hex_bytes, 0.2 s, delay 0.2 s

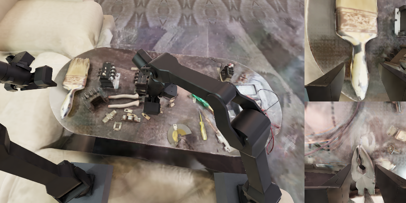R -6 570 296, -14 99 10, -10 9 -99, 27. L -392 479 300, 31 92 25, 95 -31 -4, 45. Camera 590, 0 90 44, 100 0 0

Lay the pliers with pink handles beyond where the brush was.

82C8057EA7E780B801FFF8008008008008008007BA
